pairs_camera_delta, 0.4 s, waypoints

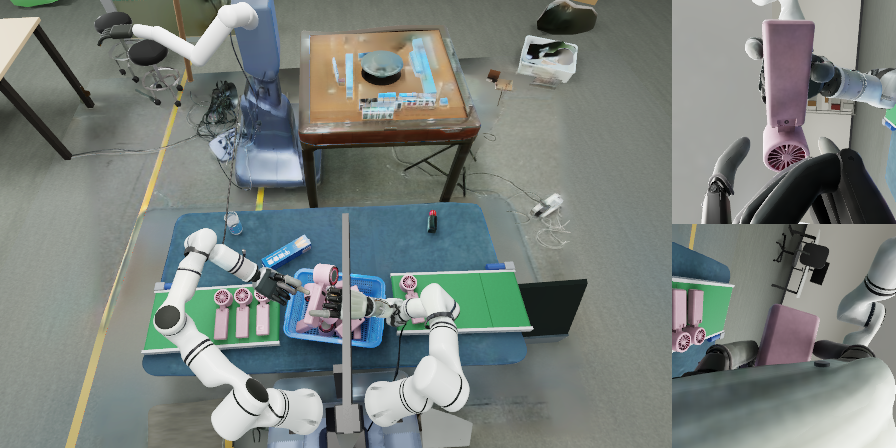R -59 245 1035, -97 22 12, -17 -23 -96, 48, tips 0 91 128, -13 128 154, -14 79 84, -31 80 76, -48 86 70. L -97 186 1077, 96 -11 -25, 27 49 83, 65, tips 18 80 135, 33 140 146, 27 79 92, 41 82 81, 57 89 63. Camera 1394, -2 -54 -84

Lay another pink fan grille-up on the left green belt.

R: position x=+0 y=-1 z=+0 rotation rx=-0.2 ry=-0.1 rz=+0.1 grip=-48 thumb thumb_x=+0 thumb_y=+0 thumb_z=+0 index index_x=+0 index_y=+0 index_z=+0 ring ring_x=+0 ring_y=+0 ring_z=+0 | L: position x=+17 y=+7 z=-4 rotation rx=-0.5 ry=+2.3 rz=-2.2 grip=+6 thumb thumb_x=+0 thumb_y=+0 thumb_z=+0
